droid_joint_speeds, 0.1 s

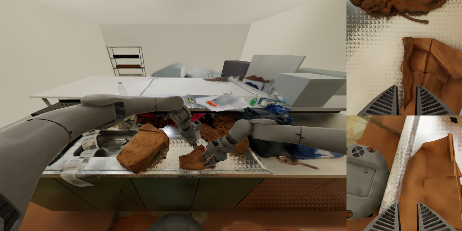R joints 19 -80 -94 -122 16 -16 52, 419 -170 65, 3 43 -90, 96 22 14, 25. L joints -32 17 94 -86 -105 60 23, 522 -120 100, 19 -32 -93, -85 -53 1, 25. Base. Camera 63 24 661, 84 0 -54, -1 -100 0

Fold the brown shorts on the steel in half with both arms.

[-0.05, 0.04, -0.02, 0.04, -0.01, 0.01, -0.04, 0.77, 0.02, -0.06, 0.02, 0.06, 0.03, -0.02, -0.03, 0.78, 0.000, 0.000, 0.00]
